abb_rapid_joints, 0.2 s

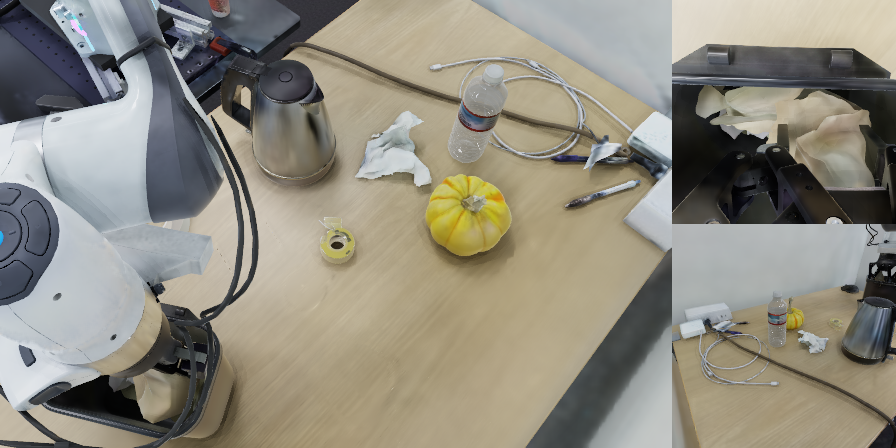R joints -26 35 -6 -92 4 127 26, 597 -352 140, -1 0 -100, 86 51 -1, 53. Camera 825 -312 743, -30 34 -89, 75 66 0
MoveAbsJ [-25.6,35.0,-5.7,-92.0,4.1,127.2,26.2], vmax, fine, tool0;
g_MoveTo 53.0;

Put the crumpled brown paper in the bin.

MoveAbsJ [-25.5,35.0,-5.7,-91.8,4.0,126.7,27.0], vmax, fine, tool0;
g_MoveTo 14.7;
